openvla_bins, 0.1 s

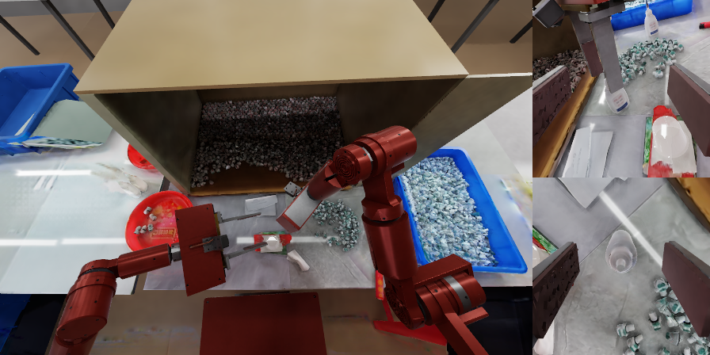R 80 87 531, -11 35 93, 66 -67 33, 53. L -20 124 447, 91 -15 39, 22 96 -15, 64. Base. Camera 589, -2 -45 -89

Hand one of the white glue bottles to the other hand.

127 133 136 128 128 129 140 128 128 128 128 128 128 169 128 128 128
